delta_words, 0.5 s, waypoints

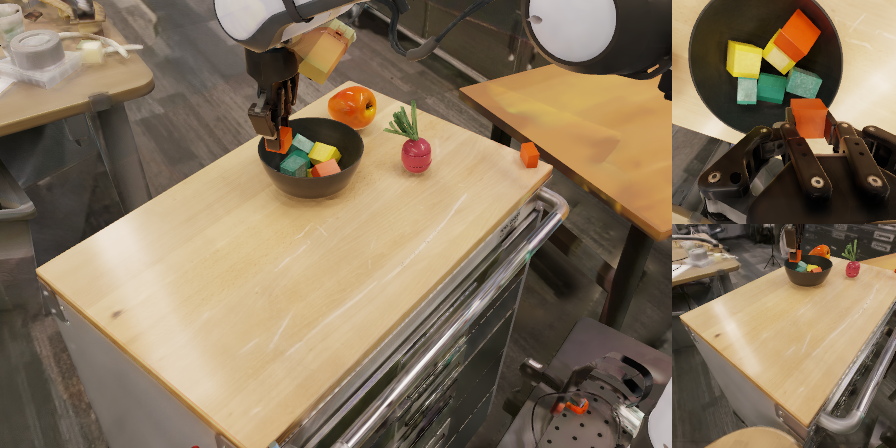R -90 583 863, 0 100 3, -30 3 -95, 32. Camera 686, 0 66 75, 100 0 0

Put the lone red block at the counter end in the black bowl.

R left 6 up 2 away 33 tipnear 2 close 32
